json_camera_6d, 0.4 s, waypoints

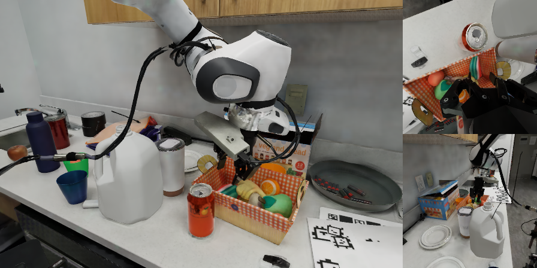R 69 104 613, -17 79 59, -58 -56 59, 57. Camera 448, -1 -93 -38
{"arm": {"position": [0.069, 0.104, 0.613], "rotation": [-0.800, 0.238, -0.550, -0.576, -0.561, 0.595], "gripper": 0.057}}

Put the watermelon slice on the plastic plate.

{"arm": {"position": [0.081, 0.112, 0.618], "rotation": [-0.800, 0.243, -0.549, -0.579, -0.553, 0.599], "gripper": 0.057}}
